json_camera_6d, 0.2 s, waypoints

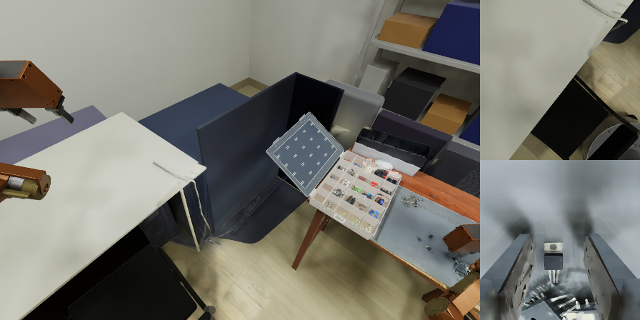R 675 291 710, 1 69 72, 100 -2 2, 23. L -454 -99 543, 3 41 91, 100 0 -3, 84. Base. Camera 728, 0 -70 -72
{"right": {"position": [0.675, 0.291, 0.710], "rotation": [-0.029, -0.722, 0.691, 1.000, -0.025, 0.016], "gripper": 0.023}, "left": {"position": [-0.454, -0.099, 0.543], "rotation": [0.017, -0.911, 0.413, 1.000, 0.005, -0.031], "gripper": 0.084}, "base": [0.000, 0.000, 0.000]}

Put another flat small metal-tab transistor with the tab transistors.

{"right": {"position": [0.675, 0.296, 0.713], "rotation": [-0.026, -0.723, 0.691, 1.000, -0.021, 0.017], "gripper": 0.024}, "left": {"position": [-0.454, -0.099, 0.543], "rotation": [0.016, -0.911, 0.413, 0.999, 0.004, -0.031], "gripper": 0.084}, "base": [0.000, 0.000, 0.000]}
